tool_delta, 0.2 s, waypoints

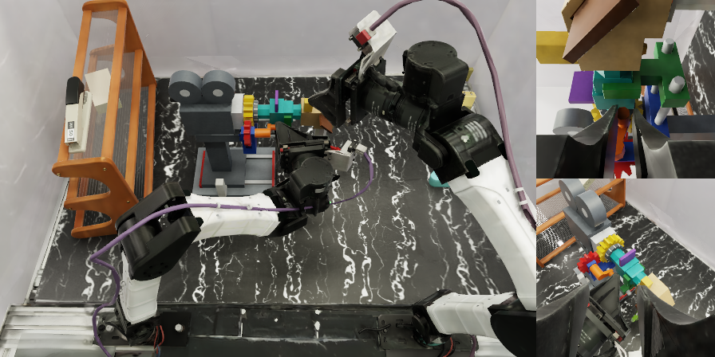R 77 504 480, -72 18 67, 68 0 73, 46. L 8 676 533, -11 0 99, 1 100 0, 11. Camera 921, -3 85 52, 100 4 0

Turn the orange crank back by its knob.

R500500500500500500501 L499477502503500497489
